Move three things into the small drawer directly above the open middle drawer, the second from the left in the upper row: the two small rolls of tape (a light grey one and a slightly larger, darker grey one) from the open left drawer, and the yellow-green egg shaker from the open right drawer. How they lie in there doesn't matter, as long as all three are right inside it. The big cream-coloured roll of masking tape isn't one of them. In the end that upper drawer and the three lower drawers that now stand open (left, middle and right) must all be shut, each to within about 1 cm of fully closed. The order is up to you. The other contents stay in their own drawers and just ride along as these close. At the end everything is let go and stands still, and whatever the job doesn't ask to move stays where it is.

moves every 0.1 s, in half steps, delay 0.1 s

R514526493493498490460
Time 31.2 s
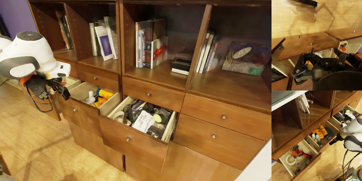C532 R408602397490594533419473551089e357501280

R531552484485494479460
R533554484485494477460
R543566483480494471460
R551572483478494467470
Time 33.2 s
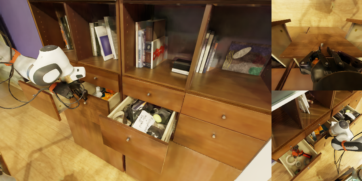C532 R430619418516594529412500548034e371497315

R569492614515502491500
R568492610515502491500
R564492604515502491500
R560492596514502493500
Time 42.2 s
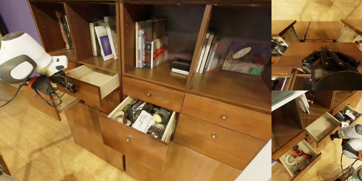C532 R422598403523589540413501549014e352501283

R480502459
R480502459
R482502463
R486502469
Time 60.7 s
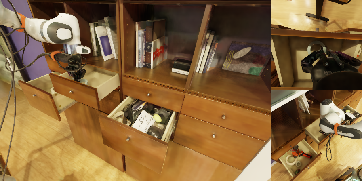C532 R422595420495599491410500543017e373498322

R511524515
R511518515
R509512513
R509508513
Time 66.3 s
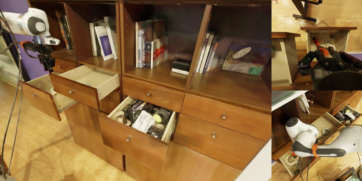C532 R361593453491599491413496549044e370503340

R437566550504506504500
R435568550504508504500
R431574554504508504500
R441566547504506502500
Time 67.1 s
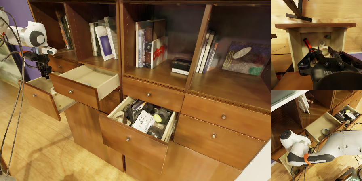C532 R348608460488599492414493550044e370509351

R485608521
R491600513
R498600506
R500592502
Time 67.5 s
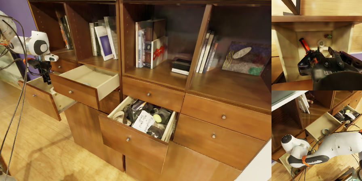C532 R346621463487599492414492551044e370513356

R502582502
R504574500
R502558502
R502550502
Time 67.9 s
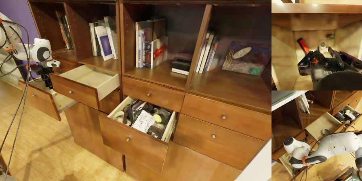C532 R346631463486599492415492551044e371515360

R502546502
R500544500
R500544500
R500544500
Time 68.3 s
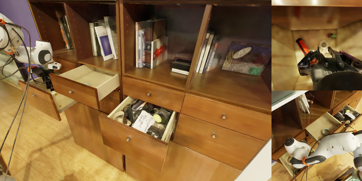C532 R346634463486599492415492552044e372516361

R502542500
R502542500
R500536500
R500532500
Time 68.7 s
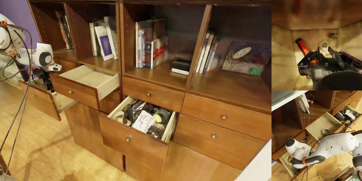C532 R347637463486599492415492552044e372517362

R498526500
R498524500
R500522500
R500522500
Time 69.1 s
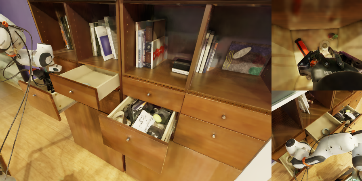C532 R347638463486599493415492552044e371518362

R498520498
R498514498
R498506500
hold
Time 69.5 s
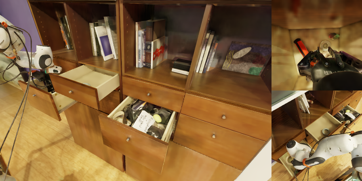C532 R347641462487599494415493552044e371518362

hold
hold
hold
hold
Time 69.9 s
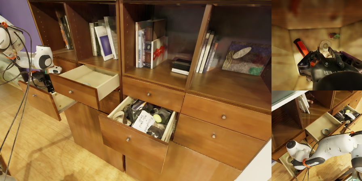C532 R347641462488599494415493552044e370518363

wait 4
R494514506498500502531
R485530509498500502531
R479546513498500502528
R475554517500500502518
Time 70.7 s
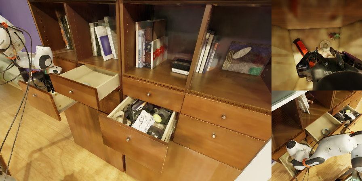C532 R346642463487599493415493552067e370519364

R479548517500500502509
R483544515
R489538515
R491532513
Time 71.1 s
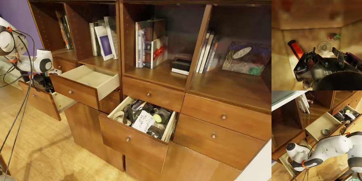C532 R343648463486599493415492553076e370522366

R493528514
R493526512
R493526512
R493528512
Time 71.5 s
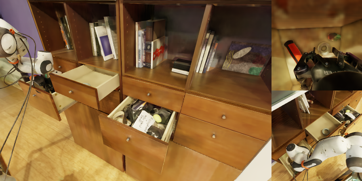C532 R342650464486599493415491553076e370523368

R493530512
R495524510
R497520510
R500514508
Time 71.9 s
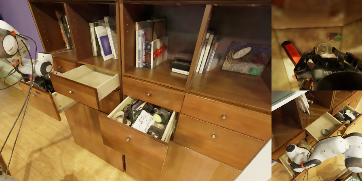C532 R341653464486599493415491553076e369525369

R500512508
R500510508
R500510508
R500510506
R500508504
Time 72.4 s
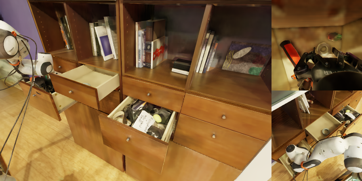C532 R341653465486599493415492552076e369525370

R500506502
hold
hold
hold
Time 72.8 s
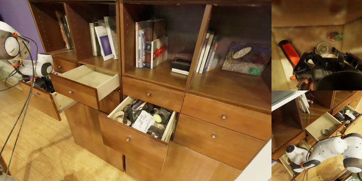C532 R341654466486599493415492552076e369526370

hold
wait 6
R500498498500500500460
R500498498500500500460
R500498498500500500460
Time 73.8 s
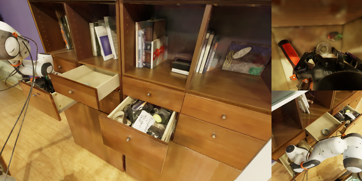C532 R341654466486599493415492552062e369526370

R500498498500500500460
R500498498500500500460
R500498498500500500460
R500498498500500500460
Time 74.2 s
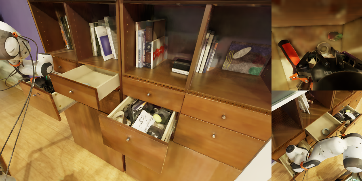C532 R341654466486599493415492552059e369526370

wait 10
R506488492
R511476489
R521450483
R529430480
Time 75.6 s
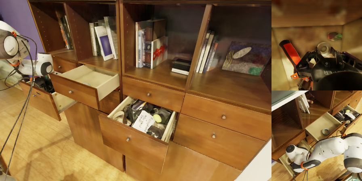C532 R342652465487599494415492552059e369524368

R531410476
R530398472
R513380477
R499366482496496504490
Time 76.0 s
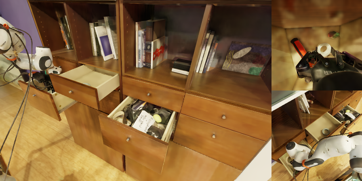C532 R346639464489599495416493554059e369518362

R489358487496496506490
R484352493496496506490
R497352490496496506490
R509354487496498506490
